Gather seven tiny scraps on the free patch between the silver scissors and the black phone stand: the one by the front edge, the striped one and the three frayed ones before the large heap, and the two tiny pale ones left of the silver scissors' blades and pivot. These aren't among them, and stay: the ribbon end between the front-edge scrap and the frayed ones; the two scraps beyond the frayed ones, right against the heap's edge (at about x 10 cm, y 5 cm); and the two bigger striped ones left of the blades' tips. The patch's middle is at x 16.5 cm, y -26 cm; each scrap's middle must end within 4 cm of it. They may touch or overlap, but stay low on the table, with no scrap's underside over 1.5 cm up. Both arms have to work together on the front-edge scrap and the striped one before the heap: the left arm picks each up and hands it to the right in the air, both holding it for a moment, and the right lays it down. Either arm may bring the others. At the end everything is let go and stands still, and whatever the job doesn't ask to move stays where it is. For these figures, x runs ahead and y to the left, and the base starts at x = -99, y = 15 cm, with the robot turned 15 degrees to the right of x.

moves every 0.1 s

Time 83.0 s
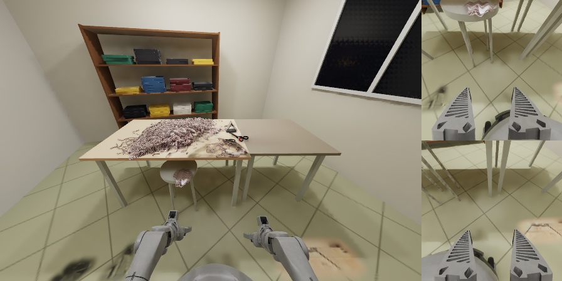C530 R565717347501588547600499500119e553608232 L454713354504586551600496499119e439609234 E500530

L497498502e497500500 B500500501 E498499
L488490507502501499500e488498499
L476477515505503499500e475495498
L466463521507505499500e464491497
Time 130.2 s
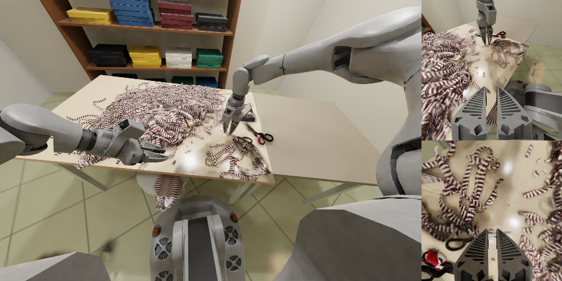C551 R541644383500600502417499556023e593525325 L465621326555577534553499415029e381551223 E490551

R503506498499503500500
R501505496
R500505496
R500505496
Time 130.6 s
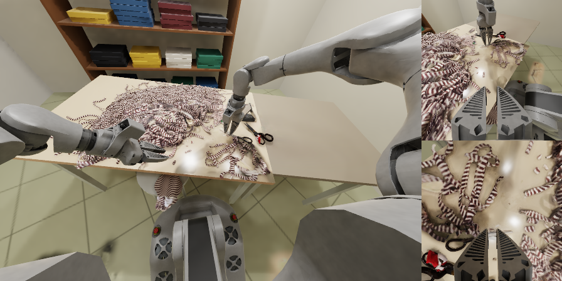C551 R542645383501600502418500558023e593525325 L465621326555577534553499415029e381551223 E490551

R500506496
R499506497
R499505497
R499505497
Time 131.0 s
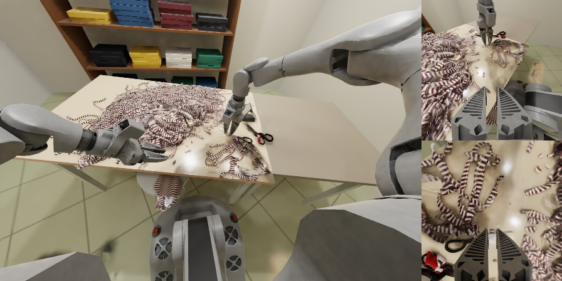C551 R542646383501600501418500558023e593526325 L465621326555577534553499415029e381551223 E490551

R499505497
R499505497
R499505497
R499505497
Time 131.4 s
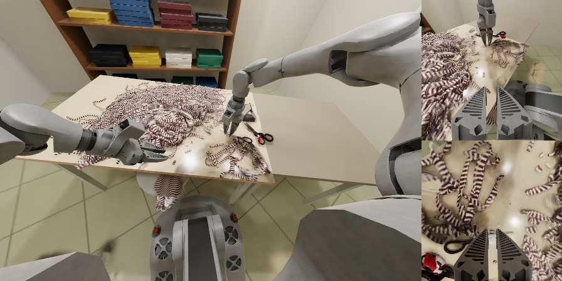C551 R541647383501600501418500558023e593526325 L465621326555577534553499415029e381551223 E490551

R499505497
R500505497
R500505497
R500504497
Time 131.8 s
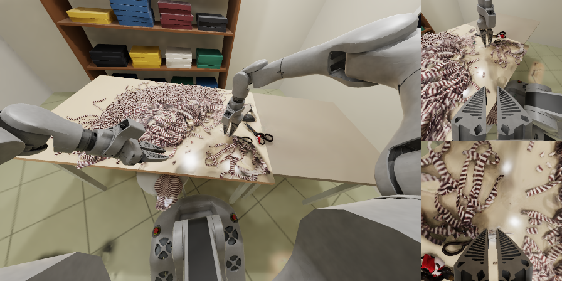C551 R541648383500600501419500558023e593527325 L465621326555577534553499415029e381551223 E490551

R500503497
R500503497
R500503497
R500503497
R500503498
R500503498
R500502498
R500502498
R500501498
R500501498
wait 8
R500501498
R499502498
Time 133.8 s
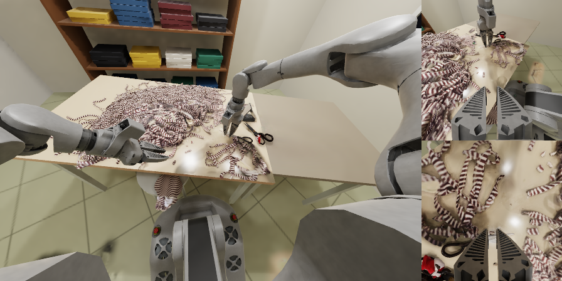C551 R541648383500600501419500558023e592527325 L465621326555577534553499415029e381551223 E490551

R499502498
R499502498
R499503498
R499503498
R499504498
R499503498
R499503498
R499503498
R499503498
R499503498
R499503498
R499503498
R499503498
R499503498
R499503498
R499503498
R500503498
R499503498
R500502498
R500501499
R500501499499500500495
R500501498499500500495
R500501498500501500495
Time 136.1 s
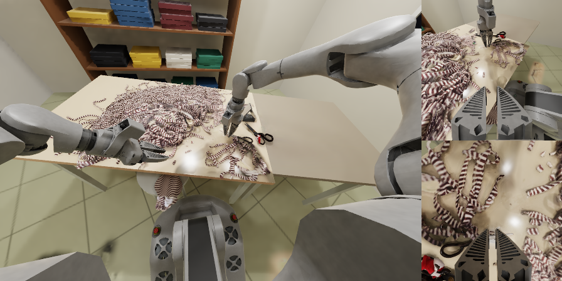C551 R541648383500600501419500558019e592527325 L465621326555577534553499416029e381551223 E490551

R500501498
R500501498
R501501498
R501502498
R501503498
R501502498499500500495
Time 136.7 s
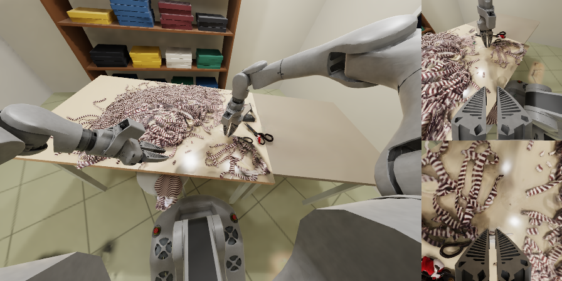C551 R541648383500600501419499559017e593527325 L465621326555577534553499415029e381551223 E490551

R501502498499500500495
R501502498499500500495
R501502498499500499495
R501502498499500499495
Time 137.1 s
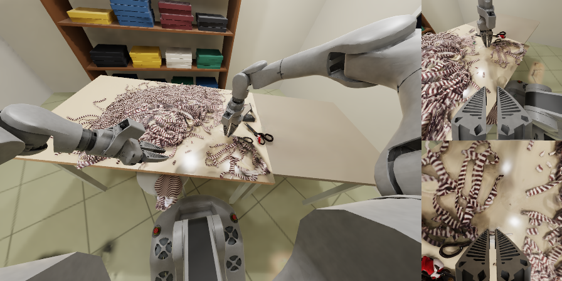C551 R541648383500600501419500558015e592527325 L465621326555577534553499415029e381551223 E490551

R501500498499500500508
R501498498
R500498497
R498498496
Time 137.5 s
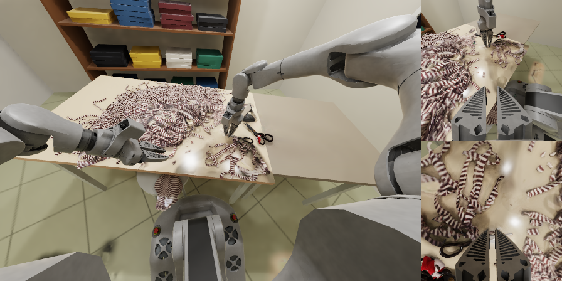C551 R541648382500600501419500558015e593527325 L465621326555577534553499415029e381551223 E490551

R497498496
R498498498
R499499499
R499499499
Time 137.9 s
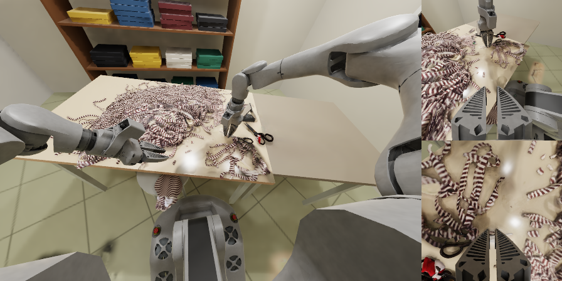C551 R541648381500600500419500558015e593527325 L465621326555577534553499415029e381551223 E490551

R498499499
R498499498
R498499498
R498499498
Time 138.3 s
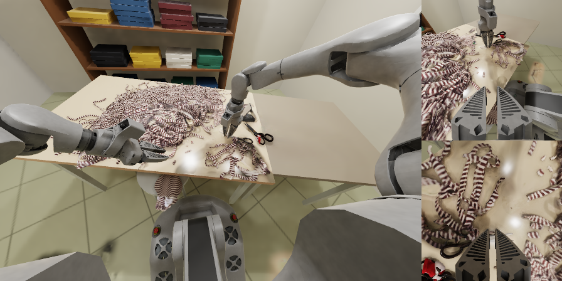C551 R540648381501600500419500558015e593527325 L465621326555577534553499415029e381551223 E490551

R498499499
R498499499
R498500498
R498500499
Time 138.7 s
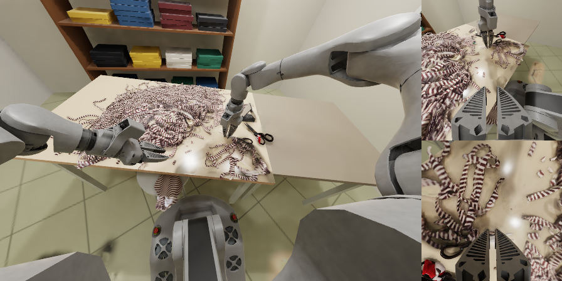C551 R540648380501600500419500558015e593526325 L465621326555577534553499415029e381551223 E490551

hold
R499501500
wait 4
R498500500
R498499500
R499499502
R501499503
R502499505
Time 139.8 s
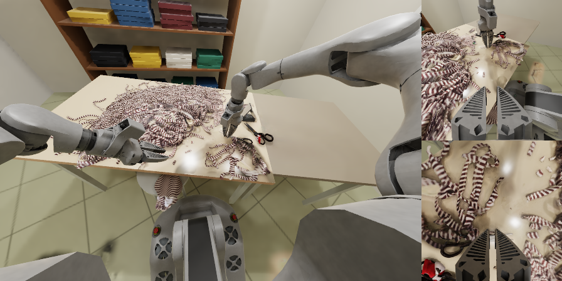C551 R540648381500600501419500558015e593526325 L465621326555577534553499415029e381551223 E490551

R503499505
R503500505
R502500505
R500499503
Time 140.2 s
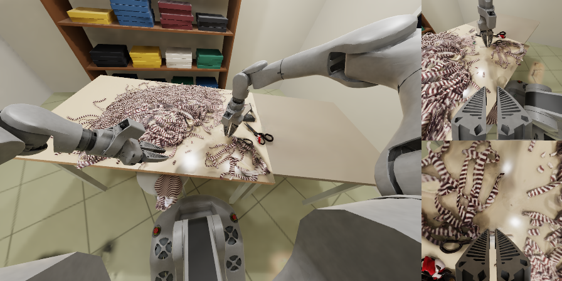C551 R541648382501600500419500559015e593527325 L465621326555577534553499415029e381551223 E490551

R499499502
R498498501
R498496501
R498494501
R498491502
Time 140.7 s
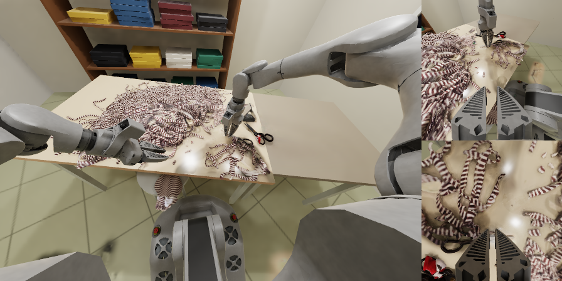C551 R542648382501600500419501558015e593527325 L465621326555577534553499415029e381551223 E490551

R498488503
R497487503
R497486503
R497489503
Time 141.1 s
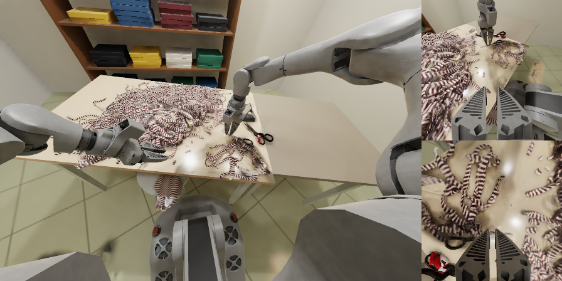C551 R542645382501600500419501558015e593525325 L465621326555577534553499415029e381551223 E490551

R496493503
R496495502
R496496502
R497496503
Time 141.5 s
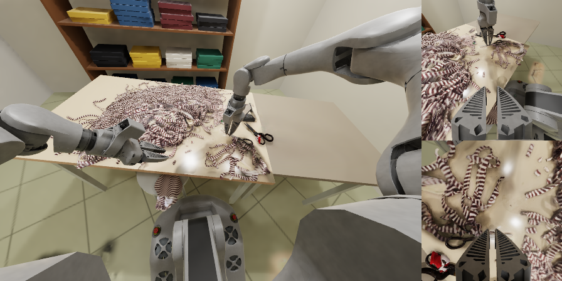C551 R542644382501600500419501558015e593525325 L465621326555577534553499415029e381551223 E490551

R497496504
R497496503
R499498502
hold
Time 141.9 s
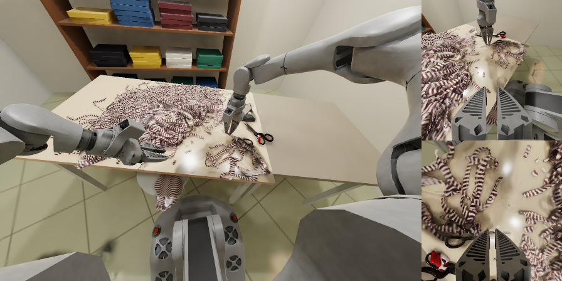C551 R541643382500600500419500558015e593525325 L465621326555577534553499415029e381551223 E490551

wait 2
R500500506501504501500e500501501
R500499520502515503500e498505501
R504498539502529505500e495512503
R513501549501541507500e493518503
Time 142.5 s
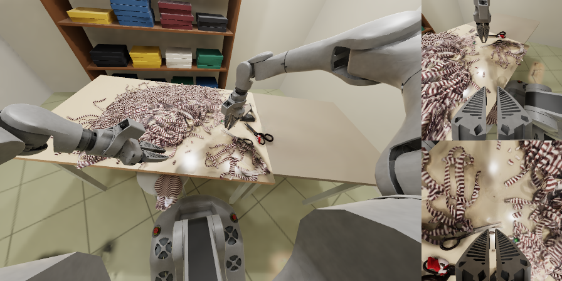C551 R541641393494600503440494580015e592527325 L465621326555577534553499415029e381551223 E490551

R523505549500549508500e492521503
R531507543498552508500e492523502
R536509532495550508500e492523502
R535512519494544508500e492521501
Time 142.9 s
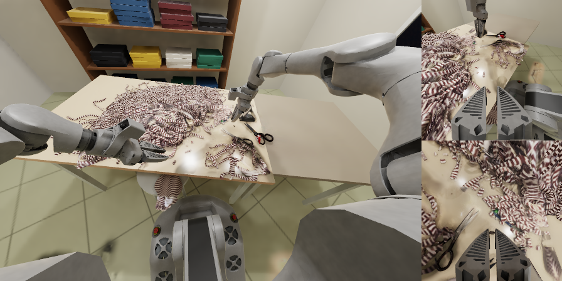C551 R551641410484598507508494600015e590534326 L465621326555577534553499415029e381551223 E490551

R528512509494534506500e494517500
R519510503495521503500e495512500
R508507499498508501500e497507501
R500505498
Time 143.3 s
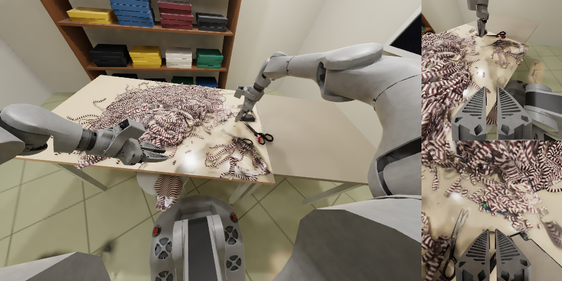C551 R557643412480598507533500594015e588538326 L465621326555577534553499415029e381551223 E490551

R503505498
R504505499
R503504499
R503504499
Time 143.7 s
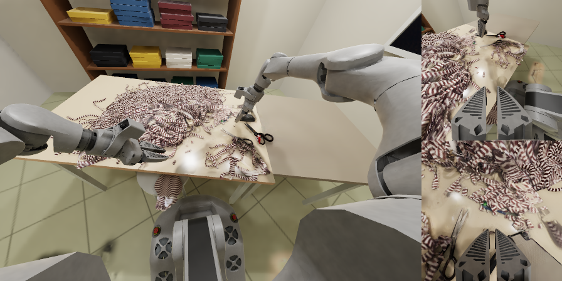C551 R557643411480598507533500594015e589538326 L465621326555577534553499415029e381551223 E490551

R502503500
R501502500
hold
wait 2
R499505501
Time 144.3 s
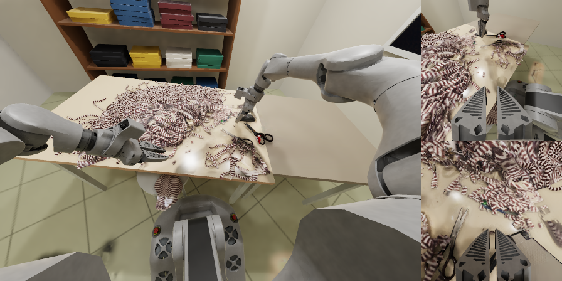C551 R558644411481598507533500594015e588539326 L465621326555577534553499415029e381551223 E490551

R499509502499500499500
R499509501
R497507500
R499505500
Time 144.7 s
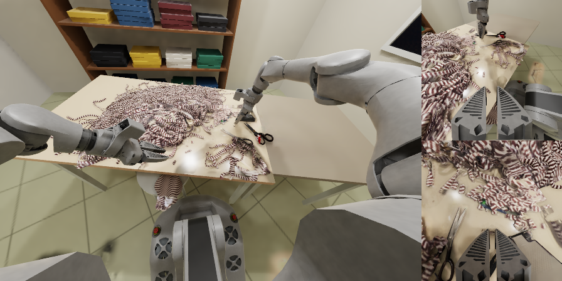C551 R557647412482598506534500594015e586541326 L465621326555577534553499415029e381551223 E490551

R499504500
R499502499
R499501500
R500501500500500501514
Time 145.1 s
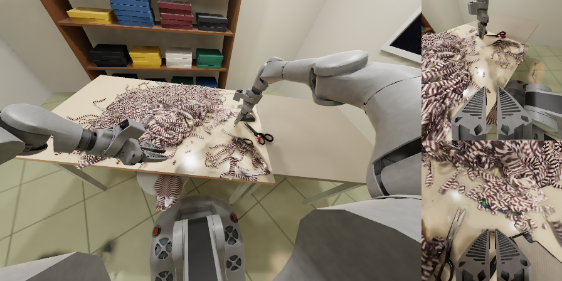C551 R557648412482598506533500594018e586542326 L465621326555577534553499415029e381551223 E490551

R500501500500500501509
hold
hold
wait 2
R499497500
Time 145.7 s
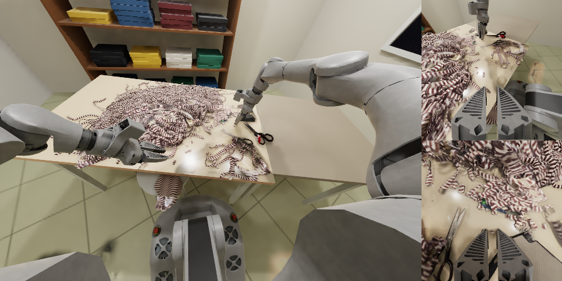C551 R557648412481598506533500594025e586542326 L465621326555577534553499415029e381551223 E490551

R499494500
R500488501
R501484502
R502483502
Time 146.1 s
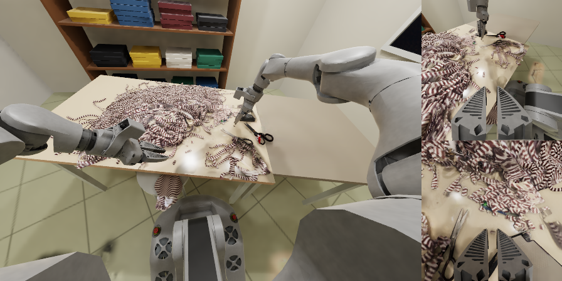C551 R556643412481598506533501594025e587539326 L465621326555577534553499415029e381551223 E490551

R503484501
R504485500
R504485501
R504490501500501499506
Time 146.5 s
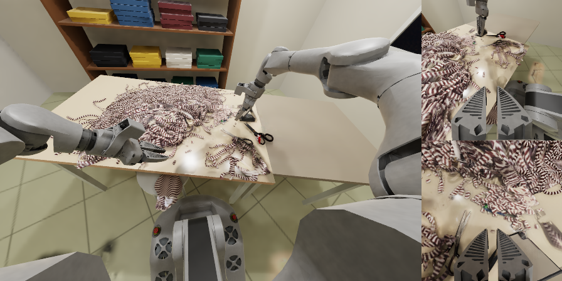C551 R556638412480598506533501594025e588536326 L465621326555577534553499415029e381551223 E490551

R504495501500501499506
R504499500
R504500501
R504500501
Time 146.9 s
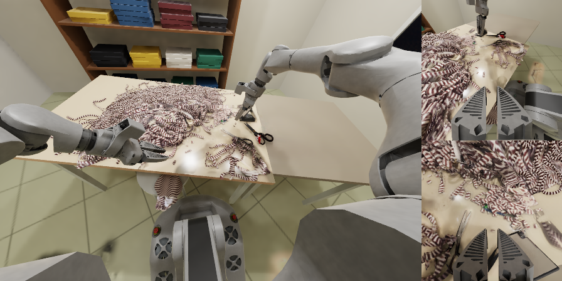C551 R556637412480598506534501594029e589535326 L465621326555577534553499415029e381551223 E490551

R504500501
R502499501
hold
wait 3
R487503495499497499500e495500502
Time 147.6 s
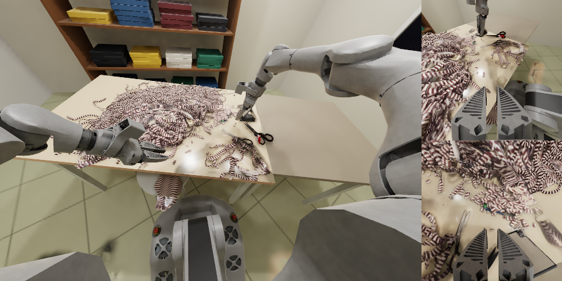C551 R556637412481598506534501594029e587535327 L465621326555577534553499415029e381551223 E490551

R452508482498491497500e483500507
R410513462496483494500e466500511
R380514441496477493500e451501514
R372514422497473491500e443503511
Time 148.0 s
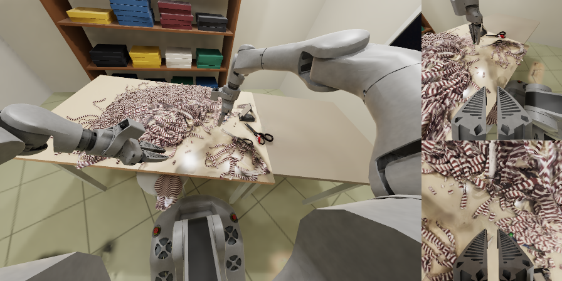C551 R521641395490599499511502599029e574535330 L465621326555577534553499415029e381551223 E490551

R381509410500471491500e441504507
R399504410502472492500e445504502
R426500423502477494500e455503499
R455499450502485497500e471503498
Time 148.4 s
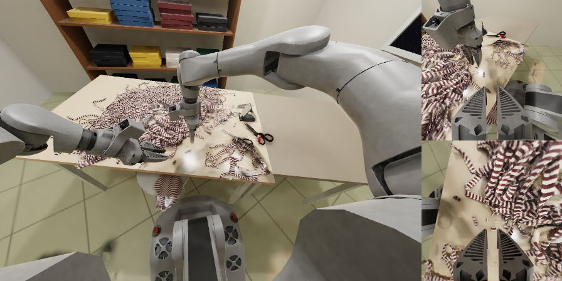C551 R486641364501600499477501597029e555535331 L465621326555577534554499416029e381551223 E490551

R480500478501493500500e489502499
R494501494
R497501499
R497501499
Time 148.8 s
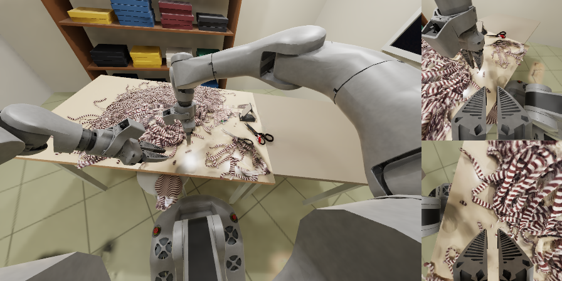C551 R483641360501600500473500596029e553535331 L465621326555577534553499415029e381551223 E490551

R497501499
R497501499
R497500499
R498500499
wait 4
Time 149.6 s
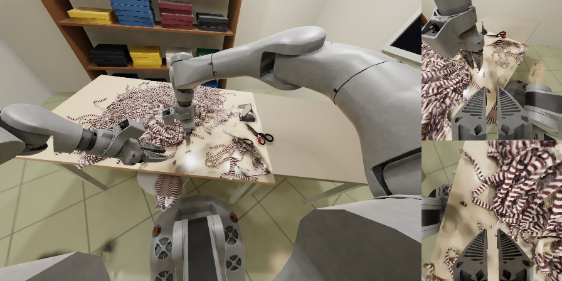C551 R483641360501600500473500596029e553536331 L465621326555577534553499415029e381551223 E490551

R500503500500505499491
R501506500500509499491
R501507500500508499500
R502507499500503499500
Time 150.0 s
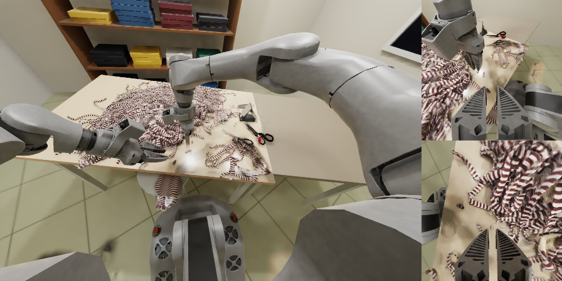C551 R483643360501600500482500598020e551538330 L465621326555577534553499415029e381551223 E490551

R501506499
R501506500
R501506501e498495501
R501504501e498493501
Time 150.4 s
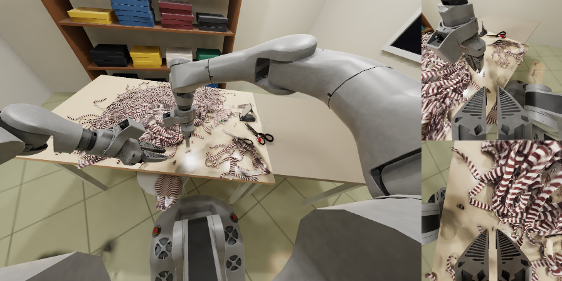C551 R483645359501600499482501598020e551538330 L465621326555577534553499415029e381551223 E490551

R500500505
R501502504
R502504503
R502504502
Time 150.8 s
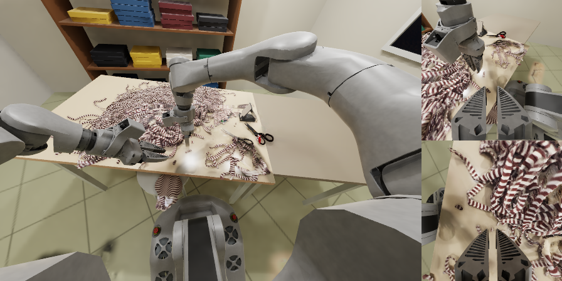C551 R482645360501600500482500598020e550538330 L465621326555577534553499415029e381551223 E490551

R503505501
R503505501e499495501
R503505501e499494501
R500500505
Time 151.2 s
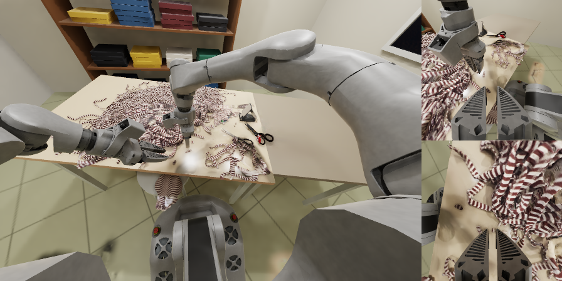C551 R482647359501600500482501598020e550537330 L465621326555577534553499415029e381551223 E490551

R501501504
R502503502
R503503502
R503504501
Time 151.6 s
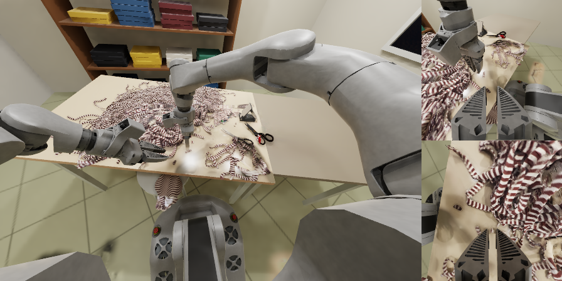C551 R482647360501600500482500598020e550537330 L465621326555577534553499415029e381551223 E490551

R503505501
R503505501e499495501
R503504501e499494501
R500499505
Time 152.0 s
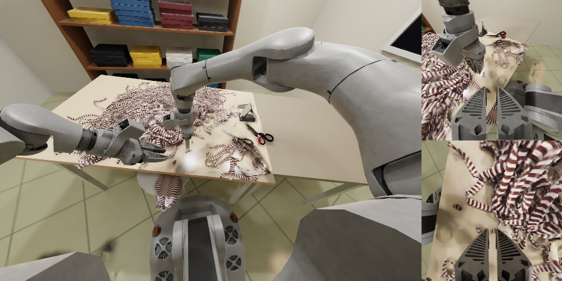C551 R482649359501600500482501598020e549536330 L465621326555577534553499415029e381551223 E490551

R501499504
R502500503
R503500502
R502500501
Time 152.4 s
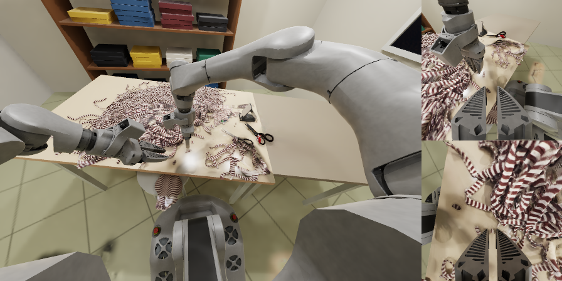C551 R483649360501600500482500598020e549536330 L465621326555577534553499415029e381551223 E490551

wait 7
R500501501
R500502501
R500502500
R499502500
R499503499
R500504499499500500495
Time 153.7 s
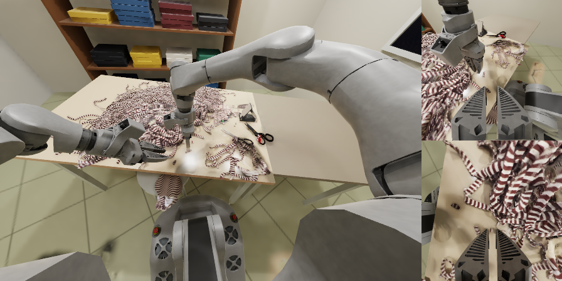C551 R483649361502600501482500598019e549536330 L465621326555577534553499415029e381551223 E490551

R499504499499500501495
R499503498500500501494
R499503498500500500494e499497501
R499503499500500500495e497497500
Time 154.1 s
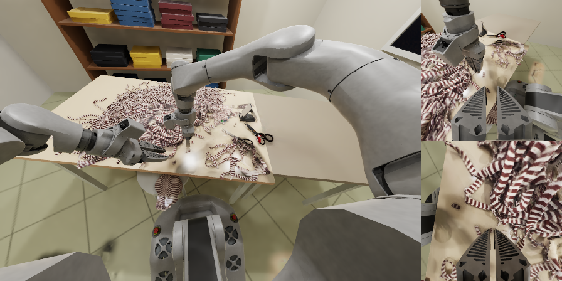C551 R483649360501600500483500599010e549535330 L465621326555577534553499415029e381551223 E490551

R499502501500499500495
R499503497499499500495
R499502498499499500495
R499502498500499500495
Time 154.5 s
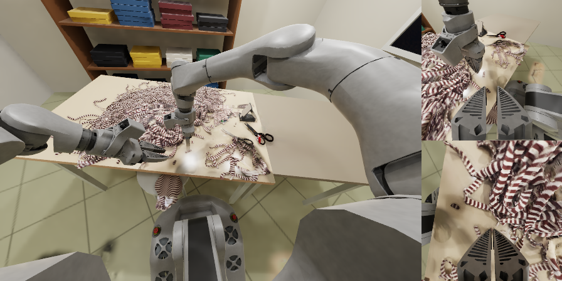C551 R483649361501600500482500598004e549535330 L465621326555577534553499415029e381551223 E490551

R499502498500500500495
R500502498500500500495
R500500498499500500507
R500498498
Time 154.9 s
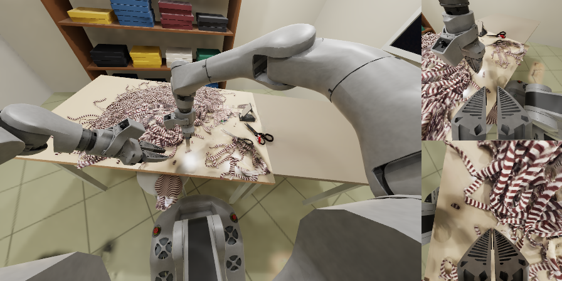C551 R483649360501600500482500598004e549535330 L465621326555577534553499415029e381551223 E490551

R500493499
R499488500
R499485500
R498484500
